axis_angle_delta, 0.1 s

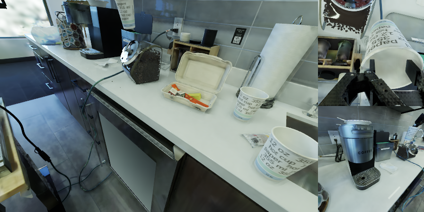R 652 -51 355, 54 2 -84, -6 100 -2, 53. Camera 206 -686 302, 64 53 -56, 68 -73 9

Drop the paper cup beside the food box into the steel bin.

position: 2.2 3.3 1.3; rotation: 0.08 -0.40 -0.91 3.5; gripper: 5.3
